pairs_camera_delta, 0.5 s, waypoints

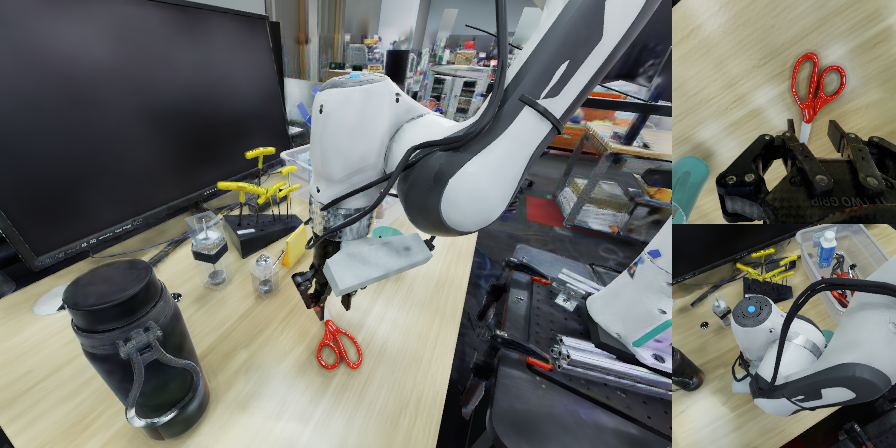R -5 142 459, -6 84 54, -89 21 -42, 46. Camera 420, 6 -84 -54

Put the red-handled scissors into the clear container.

position x=-7 y=+29 z=+20 rotation rx=+0.2 ry=-0.6 rz=-0.8 grip=+1
